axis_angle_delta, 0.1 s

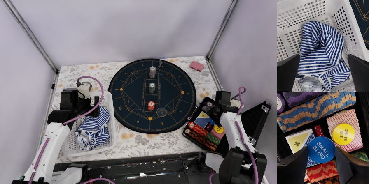R 219 -418 89, 26 -47 -84, -90 -43 -4, 49. L 306 245 185, 67 -22 -71, -28 -96 3, 88. Camera -101 15 930, 54 -3 -84, -9 -100 -2

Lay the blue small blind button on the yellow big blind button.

right position: -3.6 -3.5 -3.2; rotation: -0.11 0.10 -0.99 15.5; gripper: 3.7
left position: 0.0 0.0 0.0; rotation: -0.11 -0.84 0.54 0.1; gripper: 8.8
